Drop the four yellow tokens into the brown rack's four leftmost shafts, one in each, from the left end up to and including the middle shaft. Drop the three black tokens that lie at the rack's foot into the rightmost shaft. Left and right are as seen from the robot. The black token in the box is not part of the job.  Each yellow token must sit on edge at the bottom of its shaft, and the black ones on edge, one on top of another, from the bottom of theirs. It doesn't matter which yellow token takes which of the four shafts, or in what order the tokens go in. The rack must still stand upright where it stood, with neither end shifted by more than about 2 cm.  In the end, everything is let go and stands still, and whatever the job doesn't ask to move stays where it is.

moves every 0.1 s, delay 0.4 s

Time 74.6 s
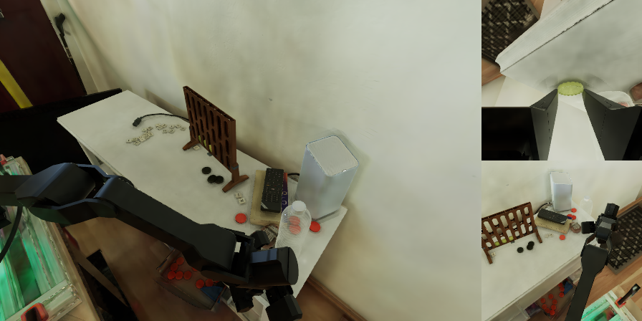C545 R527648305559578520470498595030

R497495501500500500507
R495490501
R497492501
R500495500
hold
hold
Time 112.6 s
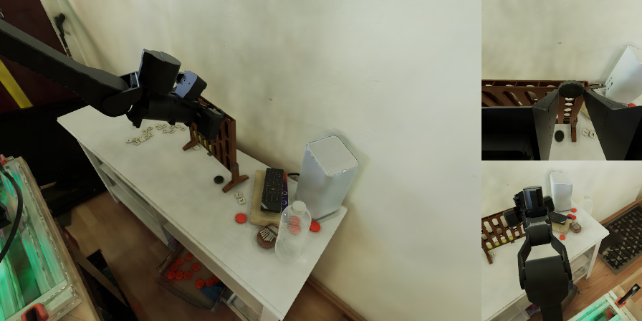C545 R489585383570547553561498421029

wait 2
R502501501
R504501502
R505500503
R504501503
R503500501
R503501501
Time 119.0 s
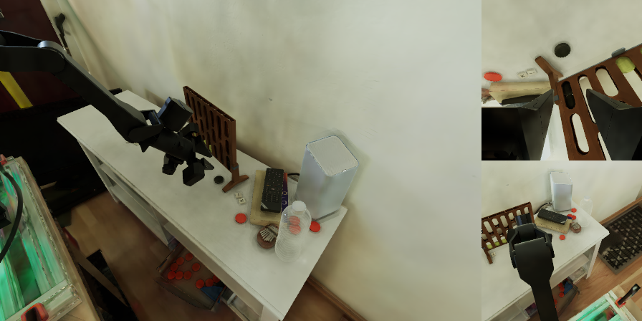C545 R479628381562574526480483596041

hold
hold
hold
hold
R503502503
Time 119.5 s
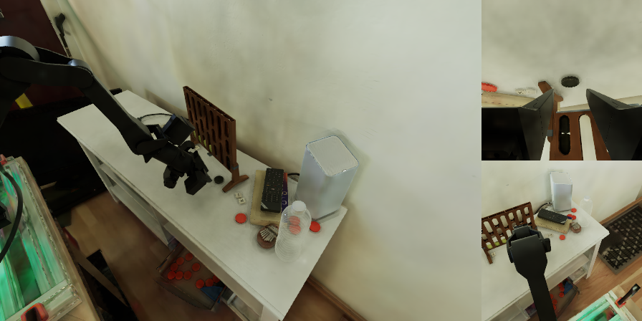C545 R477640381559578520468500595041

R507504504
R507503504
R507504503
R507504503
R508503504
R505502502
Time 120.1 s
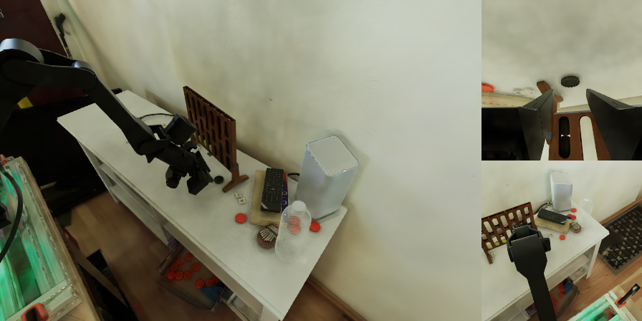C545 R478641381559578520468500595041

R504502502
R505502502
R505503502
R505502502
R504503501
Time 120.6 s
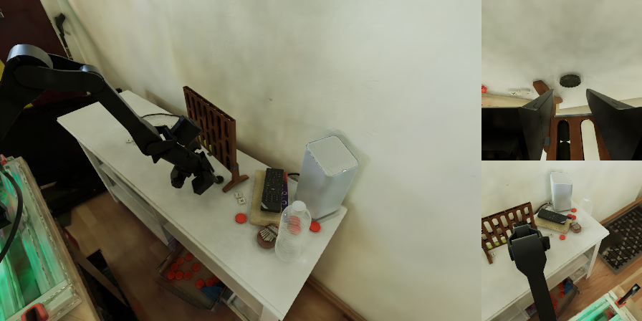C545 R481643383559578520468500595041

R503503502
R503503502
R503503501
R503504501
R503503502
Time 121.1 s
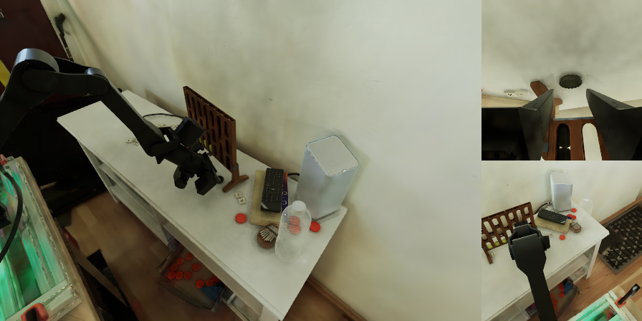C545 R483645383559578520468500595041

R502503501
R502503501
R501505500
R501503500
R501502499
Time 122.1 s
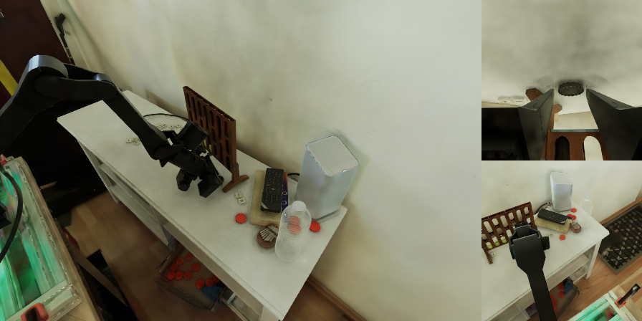C545 R484648384559578520468500595041

hold
R500499500500500500484
R500500499500500500484
R500499500500500500494
hold
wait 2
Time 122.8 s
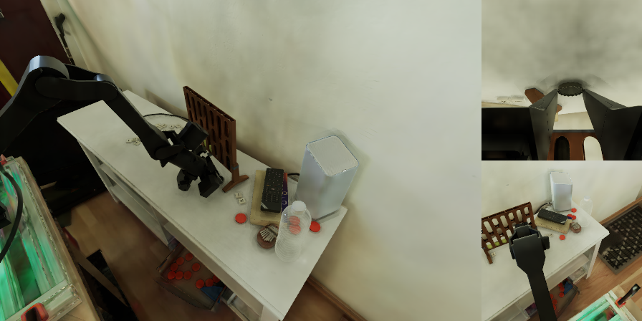C545 R484648384559578520468500595030

R499495499500500500506
R497490498
R499491499
R500497499
hold
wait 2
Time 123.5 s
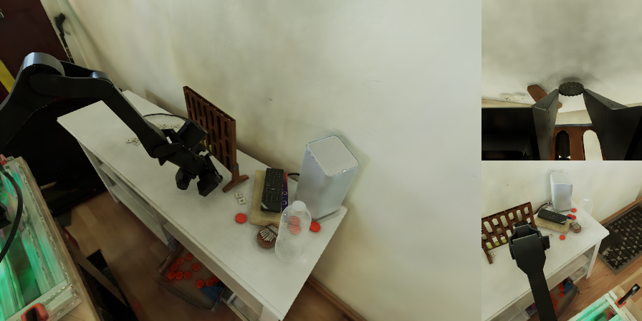C545 R484646384559578520468500595029

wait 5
R498493496500501500500
R497485494
R494479487503505501500
R492476483506509501500
R488473477510513502500
R487470474512515503500
R487469472512516503500
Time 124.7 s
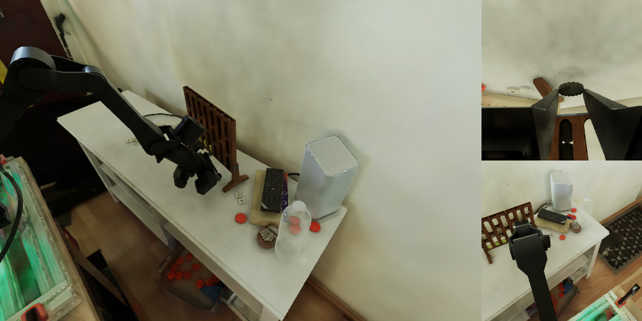C545 R483642382559578520469500595029

R487469473512516503500
R486470473512516503500
R486470473512516503500
R492483483522528506500
R497495495532539510500
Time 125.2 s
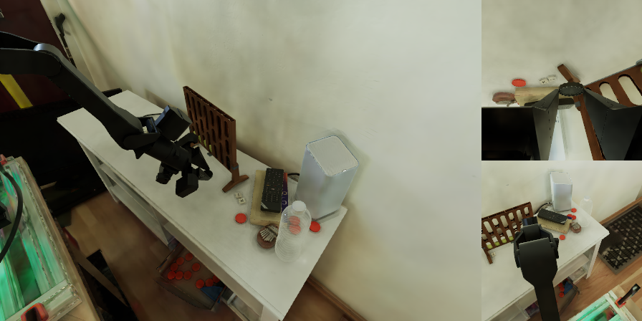C545 R477627370561577518493482598029

R500500500538545511500
R501499500538544511500
R500500500538544511500
R499501500537544512500
R500500500537545511500
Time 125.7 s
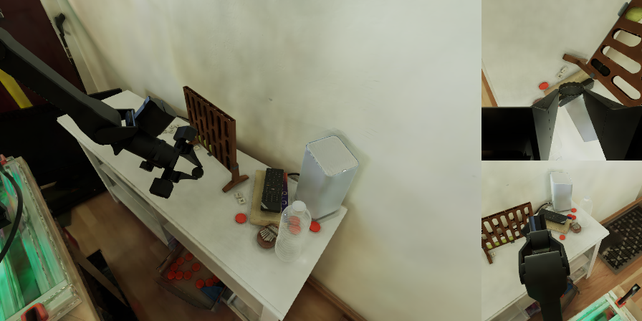C545 R473618362562576517541450576029

R500500499537545511500
R500500499523527507500
R500500500508509503500
hold
hold
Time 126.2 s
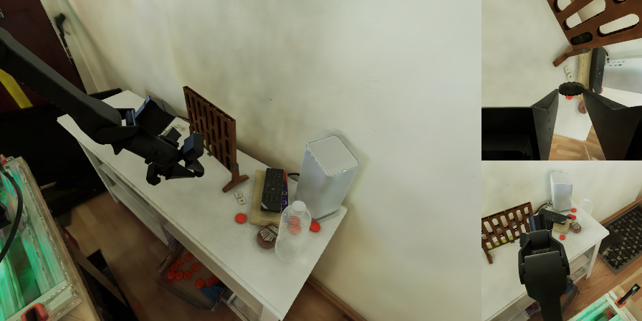C545 R473618362562576517578439486029

hold
hold
R502498502502500500500
R507491507506503500500
R514482515512506501500
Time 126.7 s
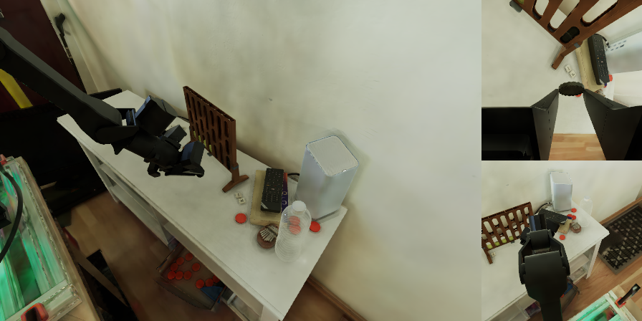C545 R473618362562577517577446466029

R519473521518509502500
R521467525523510503500
R521461527525511505500
R520457527526511506500
R518455526526510507500
R514458523524508507500
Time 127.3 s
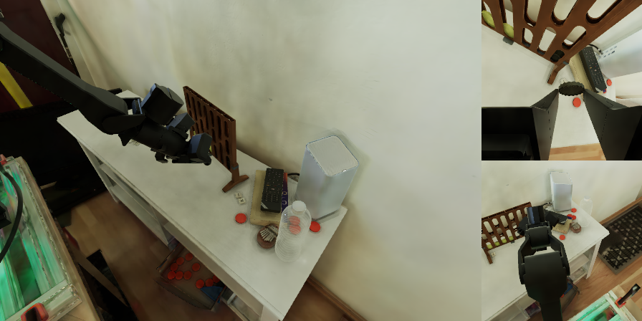C545 R479610369563574525573455449029

R511462519520507506500
R507470515515505505500
R503482509509503504500
R501493503504501502500
hold
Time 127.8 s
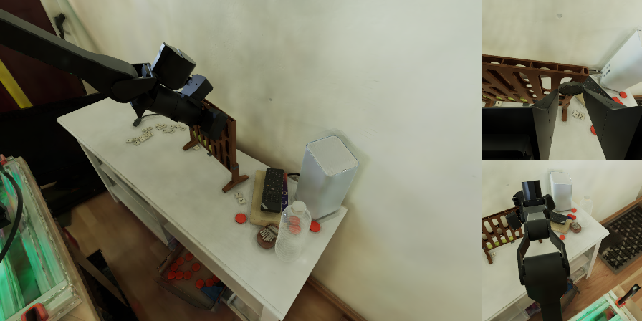C545 R489589381562565544564490424029

hold
hold
hold
R501501500
R503501502
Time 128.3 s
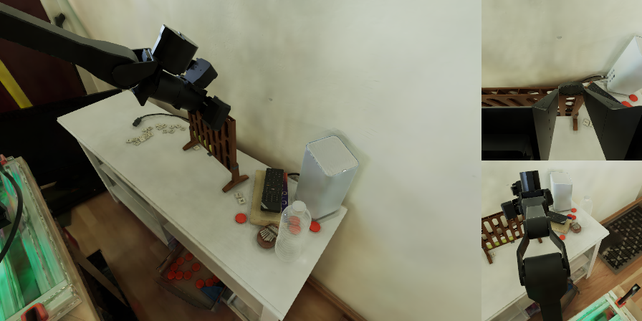C545 R490583384562562549561501421029

R504501502
R504501501
R503503501
R503504501
R504504501
R502503501
R501503501
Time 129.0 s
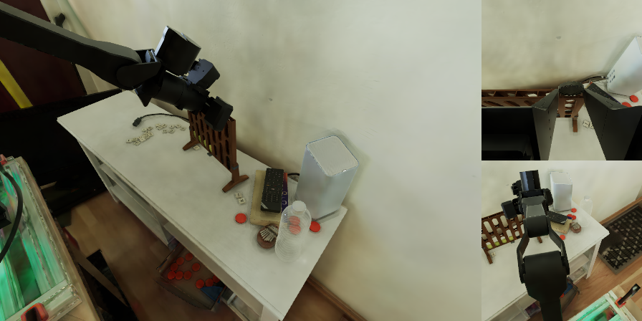C545 R491583385562562549561501421029

R501504500
R500505500
R500506499
R500503499
R500502499
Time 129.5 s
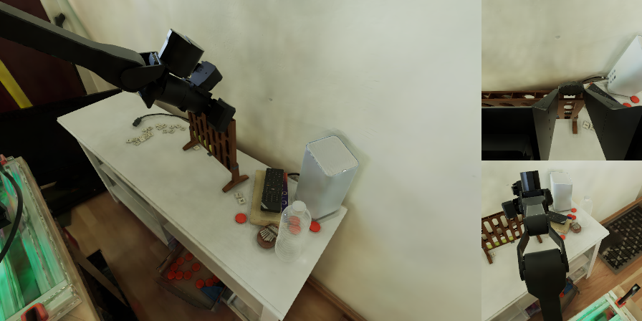C545 R493585385562562549561501421029

hold
hold
R500500500500500500514
R500500500499500500513
R500500499500500500508
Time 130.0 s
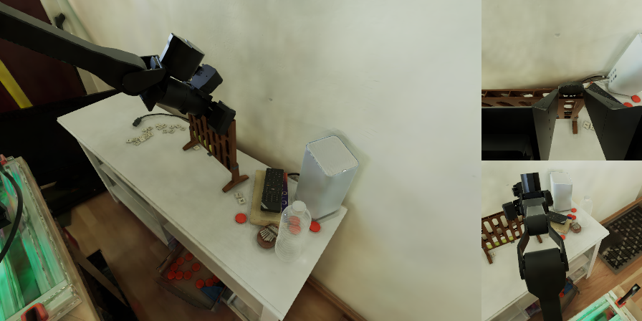C545 R493586385562562549561501421029

hold
hold
hold
hold
hold
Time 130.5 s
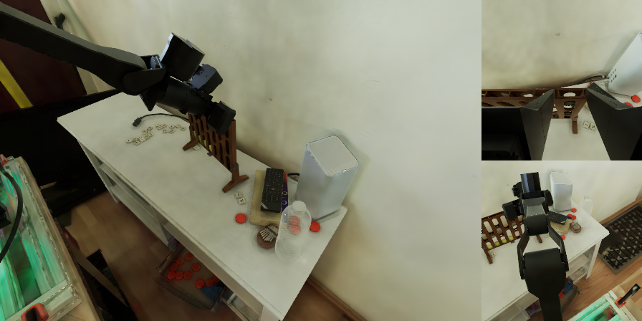C545 R493586385562562549561501421041

R497494498
R494485495
R485479487500501500540
R478477482500502500540
R469473475500503500530
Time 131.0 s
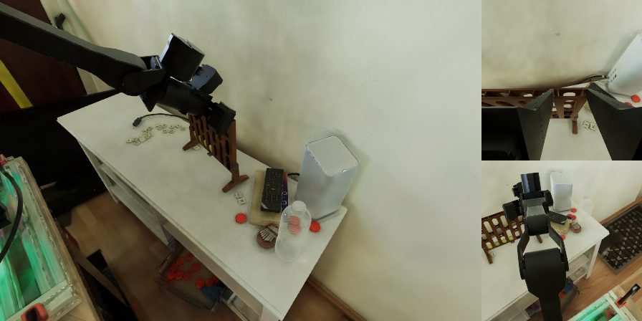C545 R492586385562562549561501421042

R464471470500503500508
R477483480
R493495494
R499502501
hold
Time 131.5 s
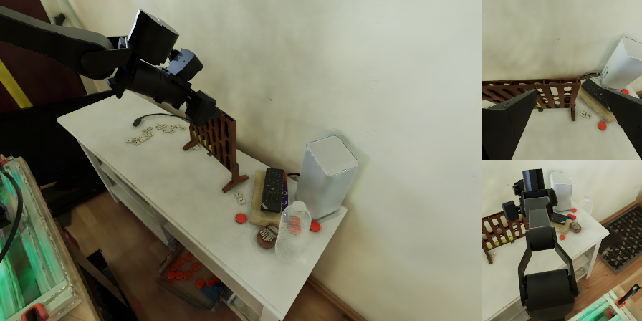C545 R482574377563562547559501419086

hold
hold
hold
hold
hold
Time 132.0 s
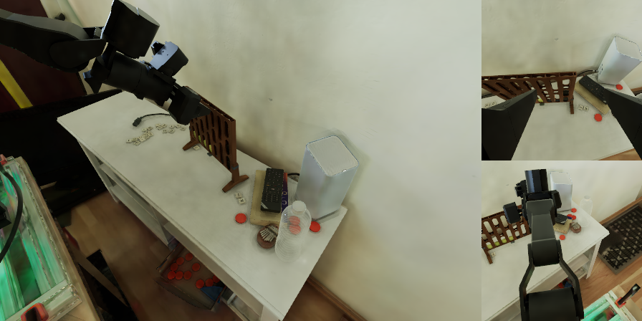C545 R478571374564562546558501419086

hold
hold
hold
hold
hold
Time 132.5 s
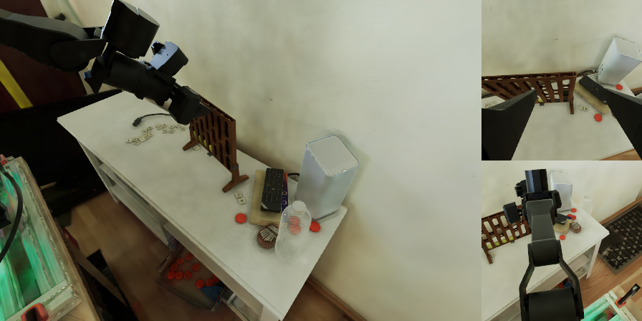C545 R478571374564562546558501419086

hold
hold
hold
hold
hold
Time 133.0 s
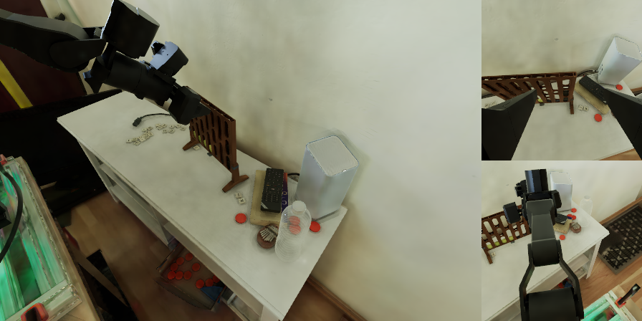C545 R478571374564562546558501419086

done
